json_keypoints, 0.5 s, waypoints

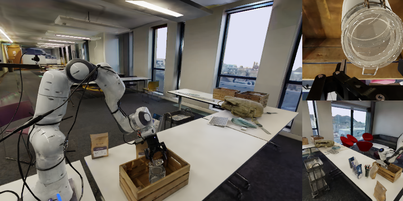R 508 -187 146, 1 -58 -81, 100 1 1, 88. Camera 14 -739 717, 58 77 -26, 80 -59 3
{"arm": {"points": [506.4, -117.3, 243.2, 454.0, -187.7, 145.3, 561.5, -186.9, 146.3]}}

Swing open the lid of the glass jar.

{"arm": {"points": [487.7, -128.5, 286.8, 449.2, -196.0, 180.6, 554.0, -171.7, 181.8]}}
